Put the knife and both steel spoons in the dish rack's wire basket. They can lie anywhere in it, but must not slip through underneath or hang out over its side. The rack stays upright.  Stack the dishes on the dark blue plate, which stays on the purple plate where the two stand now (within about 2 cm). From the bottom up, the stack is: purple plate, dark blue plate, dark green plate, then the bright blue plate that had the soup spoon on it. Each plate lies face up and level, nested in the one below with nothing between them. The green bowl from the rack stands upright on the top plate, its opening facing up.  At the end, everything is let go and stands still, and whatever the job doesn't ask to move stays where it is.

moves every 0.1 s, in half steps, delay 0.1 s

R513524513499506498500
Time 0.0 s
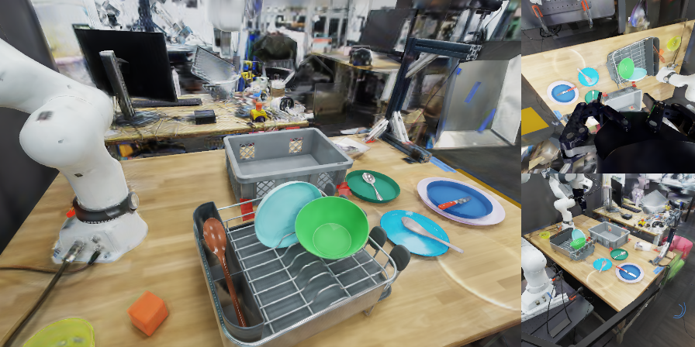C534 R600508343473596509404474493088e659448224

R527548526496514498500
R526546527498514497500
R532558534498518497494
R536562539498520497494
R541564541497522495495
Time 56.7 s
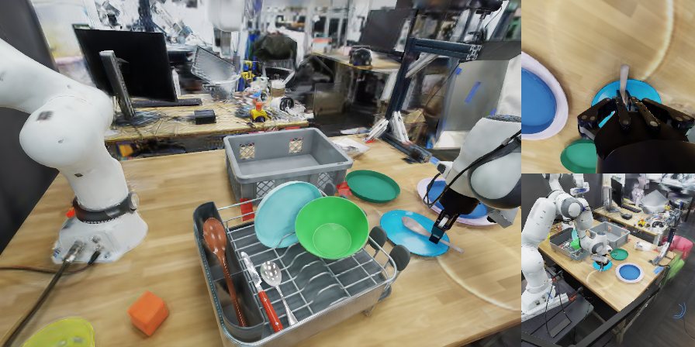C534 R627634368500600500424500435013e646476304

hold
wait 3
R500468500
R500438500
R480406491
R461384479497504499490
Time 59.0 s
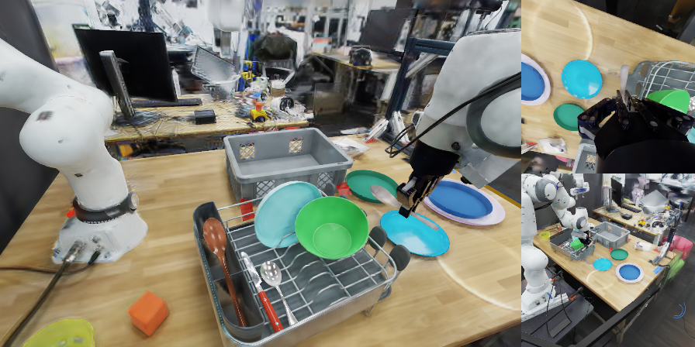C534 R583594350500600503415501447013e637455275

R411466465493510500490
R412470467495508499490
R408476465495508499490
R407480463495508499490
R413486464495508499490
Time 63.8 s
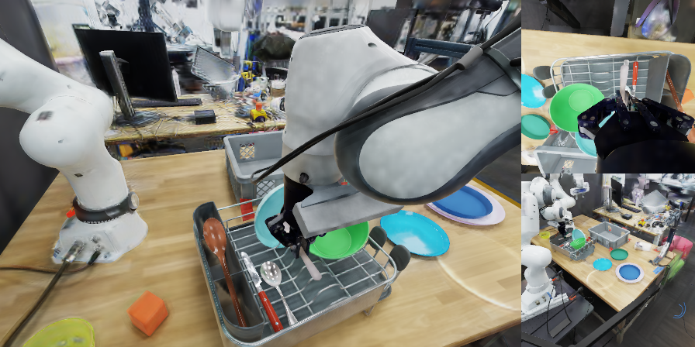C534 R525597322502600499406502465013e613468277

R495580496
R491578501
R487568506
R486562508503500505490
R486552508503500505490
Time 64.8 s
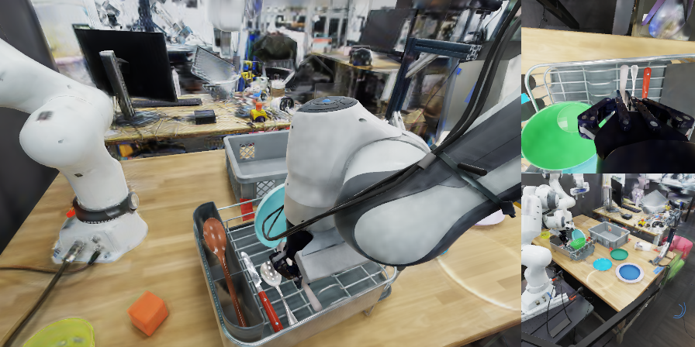C534 R527615320502600498406501465013e608475282

R483536510505500504490
R483536510505500504490
R483532510505500504490
R483526510503500505490
R483520510503500505490
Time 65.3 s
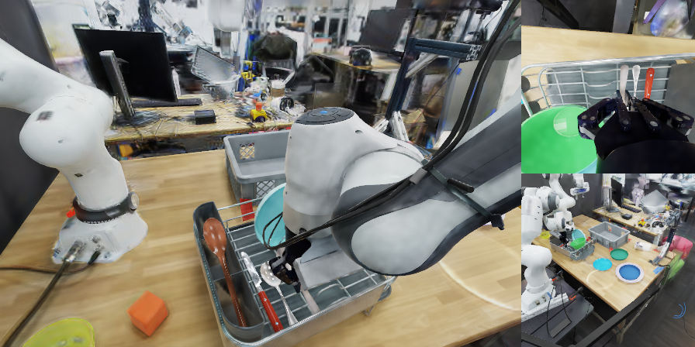C534 R527618320503600498406502465013e607477282

R484518512503500505490
R484516512503500505490
R485516509503500505514
R486516508503500505512
R490512504502500503512
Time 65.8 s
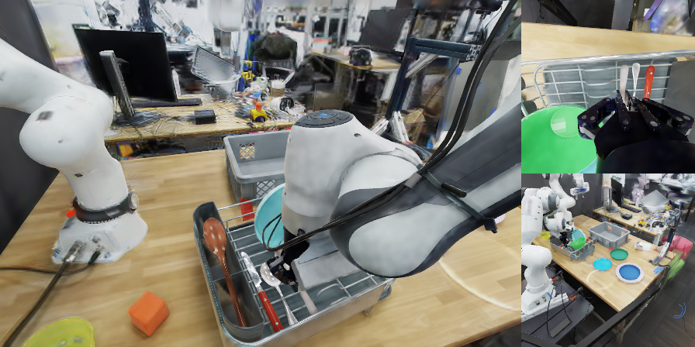C534 R525619321500600499406500465023e606478283

R494508501
R498502501
hold
R503496501
R502496499
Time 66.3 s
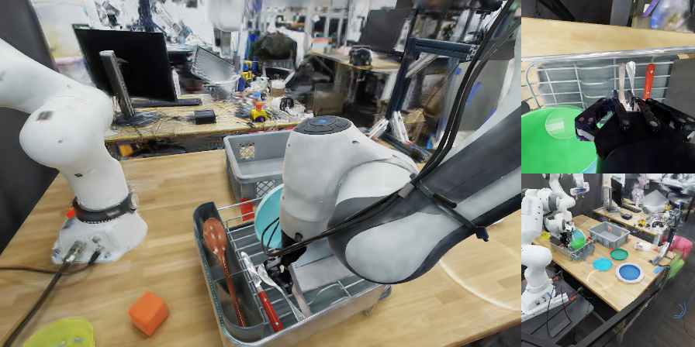C534 R524620322500600500406500465026e605479283

R503496498
R503496498
R503496498
R503496498
R503496498
R503496498
R503496498
R503496498
R503498498
R503498498
R503498498
R503498498
R503498498
R503498498
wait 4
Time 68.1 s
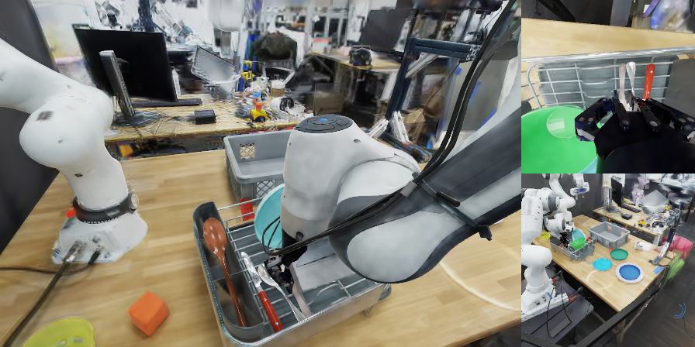C534 R525620321500600500406500465026e606477282

hold
R500470500
R500438500
R503400501
R511372498
R531364509500492496500
R552368520500488493500
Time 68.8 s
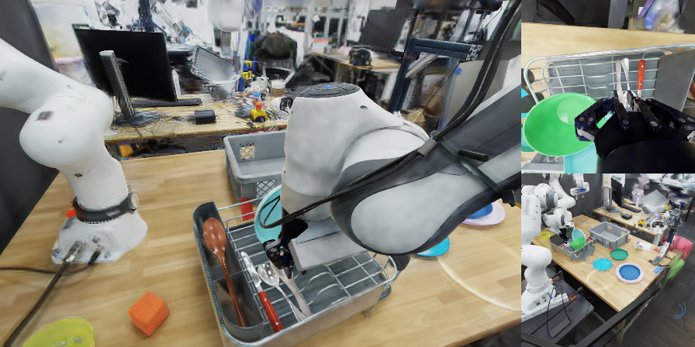C534 R524604323499600501406499467026e611471279

R571400532502482492500
R582430539502478492500
R580458538502476492500
R581472540501476490500
R578478544503476489500
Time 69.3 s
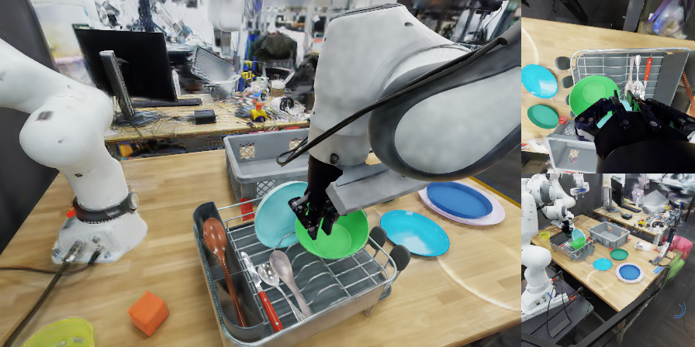C534 R537589331502600504409503459026e621462275

R575478546504476491500
R576478552505476490500
R581478556507474489500
R578478555507474489500
R576484559507474489500
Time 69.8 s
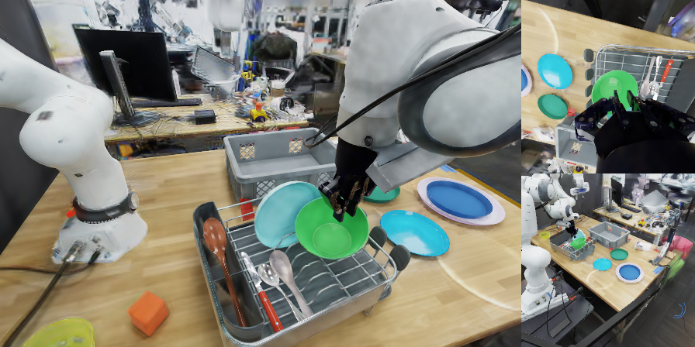C534 R550586341506600507414508450026e626459274

R575490562507474489500
R570496561508474490500
R567504567508472490500
R563512572508472490500
R554516573507472493500
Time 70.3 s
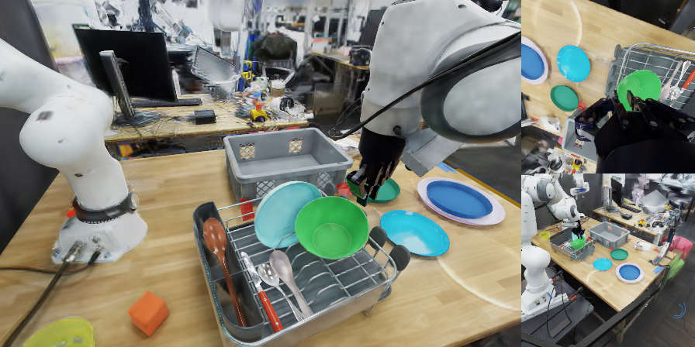C534 R564586352511599512421516441026e630458275

R549526576507472493500
R543536579507472493500
R537544580507472493500
R531554582507472493500
R527562587507472493500
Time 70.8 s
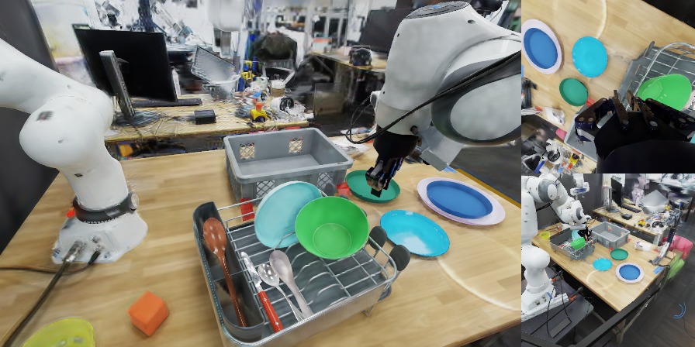C534 R576589363513598517430521432026e631459279

R523562587507474493500
R519564592507474493500
R518566595507474493500
R515564594507474493500
R516568596507474493500
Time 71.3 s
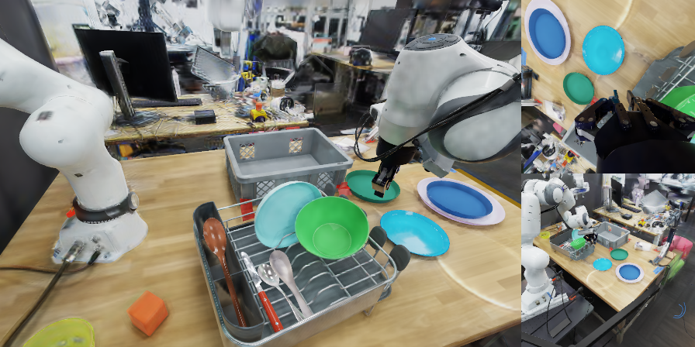C534 R583599375515596522438526426025e630465286

R517570597507474493500
R515568594507474493500
R516570596507474493500
R516570596507474493500
R516566591507474493500
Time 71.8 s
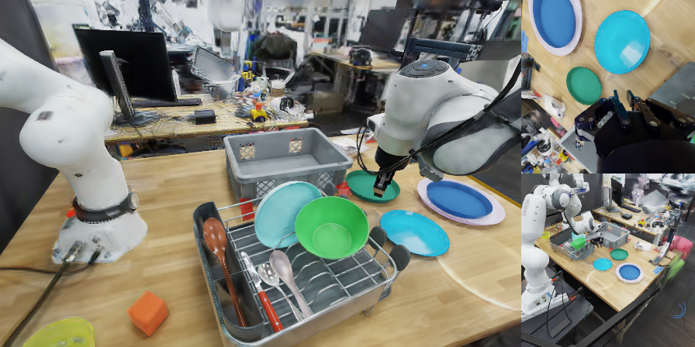C534 R590608387516595527447531421025e628472295

R508554575507478496500
R504548568507480496500
R500542561507480496500
R499538557506482494500
R499536552504482495500
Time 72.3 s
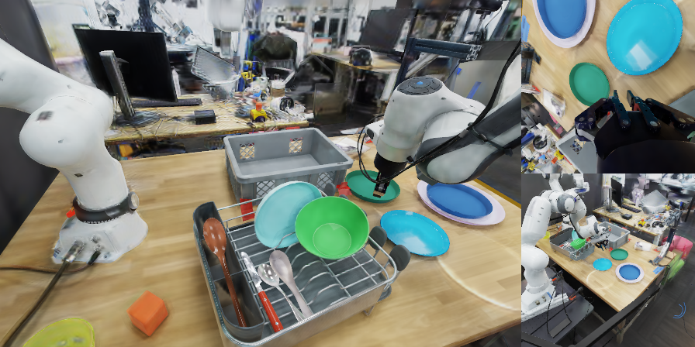C534 R594615396516594530454534418025e628479301

R497534549505484497500
R498532546503484498500
R498530543503486498500
R497530542503486498500
R496528540505486497500
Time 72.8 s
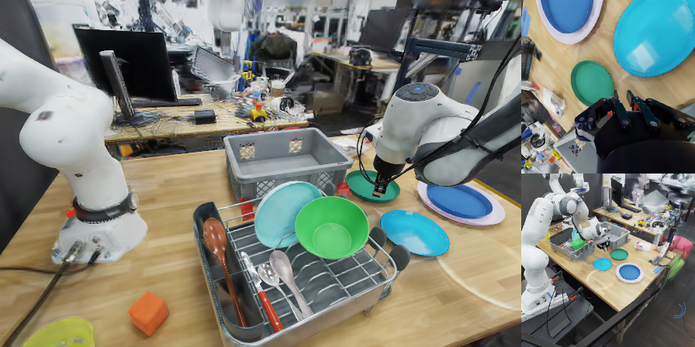C534 R595618400516594531457535417025e627482303

R494528536505486497500
R493524530503488498500
R491522527503488498500
R490518525503488498500
R490516525503490498500
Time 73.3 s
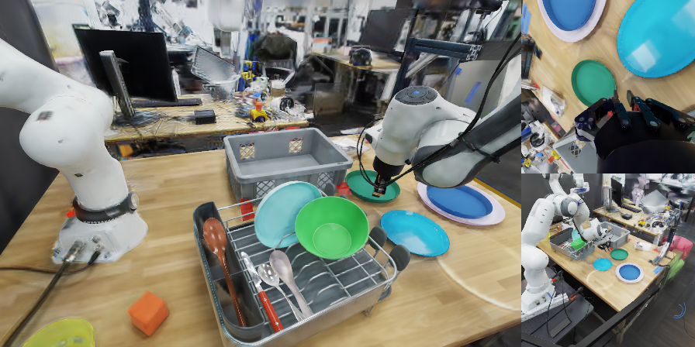C534 R596619401516593532458536417025e627484304

R491516524503490498500
R490516522503490498500
R491516520502492499500
R494514513502494499500
R496508509
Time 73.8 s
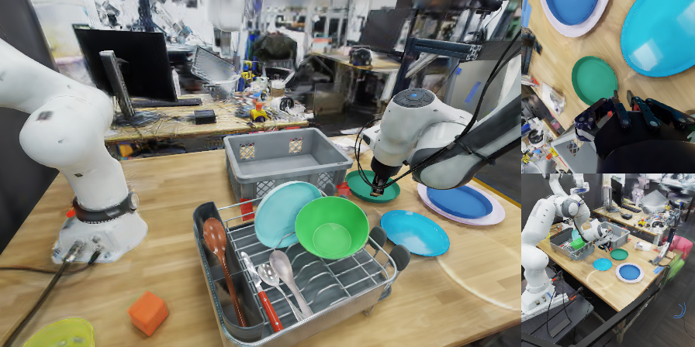C534 R595621404515593534462537415025e627485305

R499502505
hold
R501494497
R501494497
R501496495
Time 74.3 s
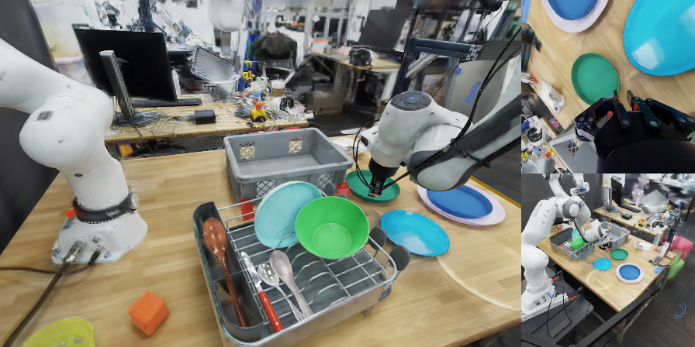C534 R594622405515593535462538415025e626487306

R501496495
R501496495
R501496495
R501496495
R501496495
R505514501
R509528506
R511538510
R509540511
R505542516
R501538521
R499536522
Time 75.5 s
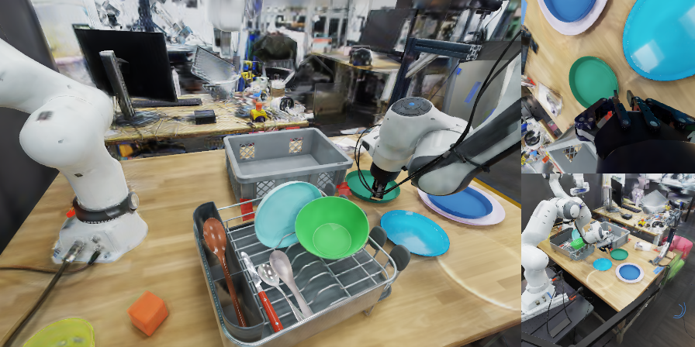C534 R597626405516593534462537415025e626489307

R497534523
R497534523
R497534523
R499534522
R498528520
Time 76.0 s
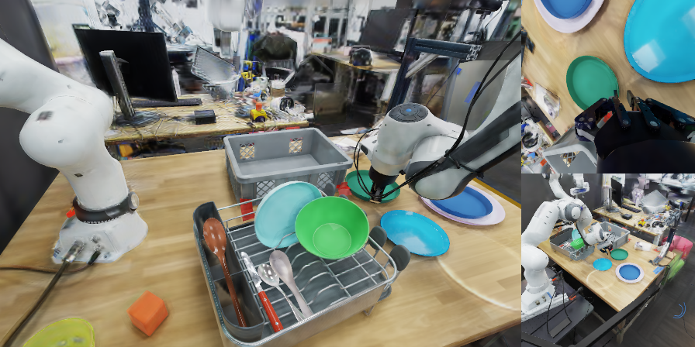C534 R597629406516593534463537415025e626492309

R497522518
R496518516
R498514515
R497514514
R498514513
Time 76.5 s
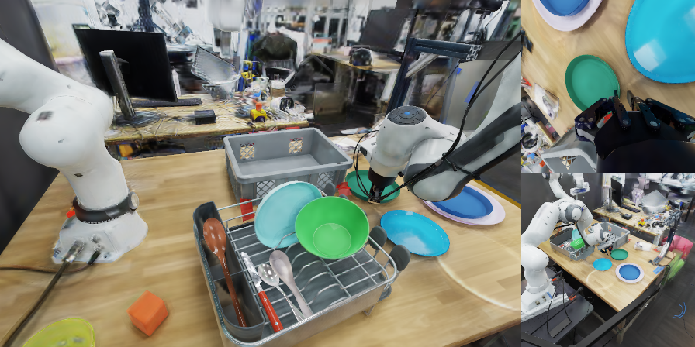C534 R597631408516593534462538415025e626494310

R498512508
R498506504
R498502501500500500475
R497498499500500500475
R499496498500500500478
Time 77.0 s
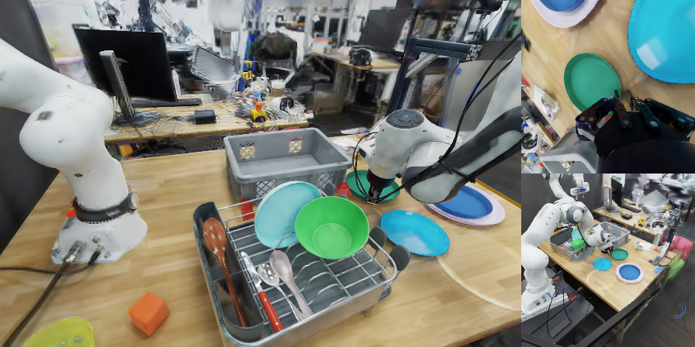C534 R597632409515593535462538415013e626496311

R498496497498500501488
R500498496
R500498496
R501498495
R501498495
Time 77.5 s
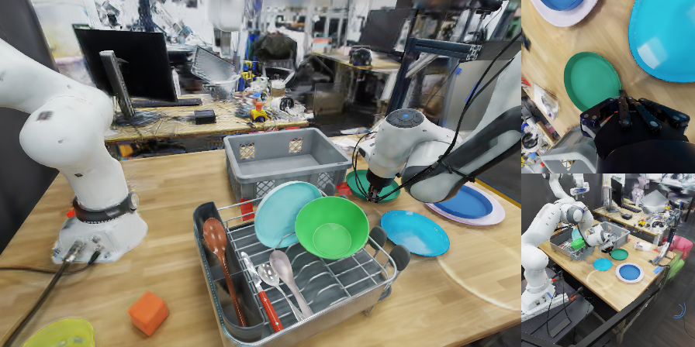C534 R597632409515593535462538415003e626496311

R501498495
R501498495
R501498495
R501498495
R501498495
R501498495
R501498495
R501498495
R502498496
R502498496
R503498498
R503498498
